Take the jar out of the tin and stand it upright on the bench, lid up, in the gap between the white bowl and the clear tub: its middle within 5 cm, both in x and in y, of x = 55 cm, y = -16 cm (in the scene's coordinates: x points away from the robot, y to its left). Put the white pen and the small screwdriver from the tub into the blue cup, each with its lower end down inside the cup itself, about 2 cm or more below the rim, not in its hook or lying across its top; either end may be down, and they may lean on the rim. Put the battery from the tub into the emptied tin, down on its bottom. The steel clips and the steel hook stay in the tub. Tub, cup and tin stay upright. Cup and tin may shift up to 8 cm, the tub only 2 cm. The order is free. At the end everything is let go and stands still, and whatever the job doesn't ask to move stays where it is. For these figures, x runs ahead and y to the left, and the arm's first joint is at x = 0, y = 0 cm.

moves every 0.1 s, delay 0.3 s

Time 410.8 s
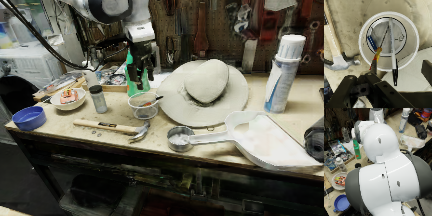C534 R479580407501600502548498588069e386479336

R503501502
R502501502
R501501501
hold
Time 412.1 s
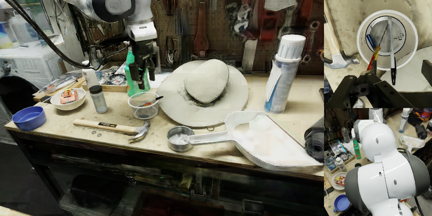C534 R480580407500600500548500588069e387481339

R502539500501497499465
R503536501502497499475
R503530502502497498485
R503524502502497498494
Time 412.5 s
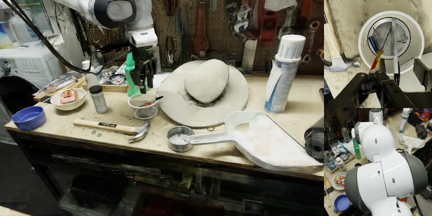C534 R479587407498600498546502589038e388482340

R503517502502498498500
R502514502503499499500
R502512503503499499500
R502513502503499499500
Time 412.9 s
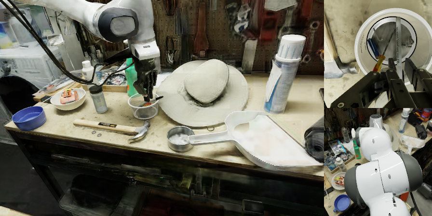C534 R479595406498600497544503590022e390484342

R502513502503500498500
R502514502503500498500
R502513502
R501510502
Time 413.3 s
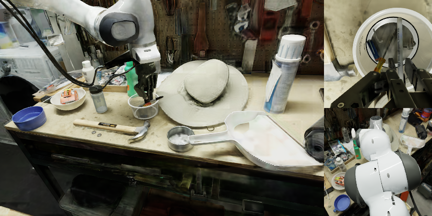C534 R479597406498600498543503590022e390485343

R502508502
R502506502
R502505502
R502504502
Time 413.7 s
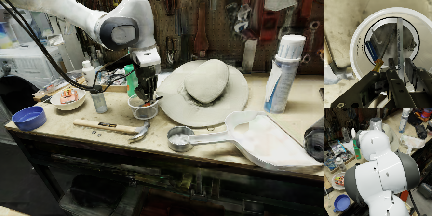C534 R479599406499600498543502590022e390486344

R502504502
R501504501
hold
hold
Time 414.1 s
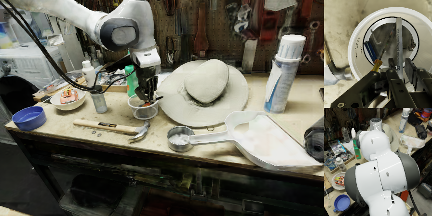C534 R480600407499600499543501590022e391486343

R499498500
R499497500
R499497499
R499497499
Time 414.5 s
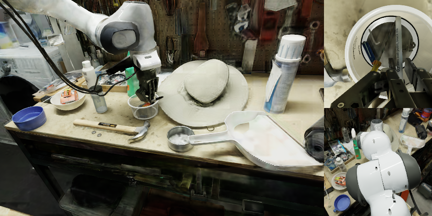C534 R480601407500600500543500590022e391486343

R499498499
R499498499
R498499498
R499500498
hold
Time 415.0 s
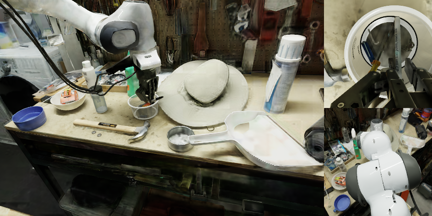C534 R480601407500600501543499590022e391486343

hold
hold
hold
R500500500499500500479
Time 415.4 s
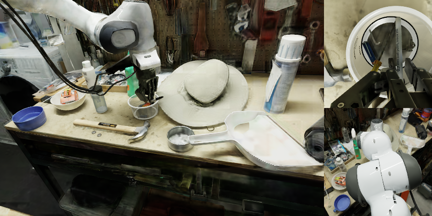C534 R480601407500600501543499590022e391486343

R500500500499500500479
R500500500499500500481
R500500500499500500491
R500500500499500500493
R500500500499500500493
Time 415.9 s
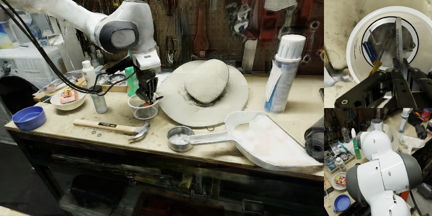C534 R480601407500600501543499590008e391486343

R500500500499500500493
hold
hold
hold
hold
